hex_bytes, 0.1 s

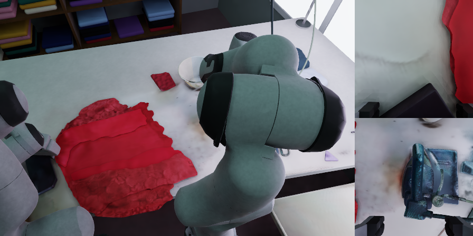R 214 738 632, 0 100 0, 85 0 53, 65. L -602 965 476, 4 100 -2, 100 -4 -6, 78. Camera 979, 0 82 58, 100 0 0

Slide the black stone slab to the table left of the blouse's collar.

80080080080080080021F79E83B8047FD8017E6000
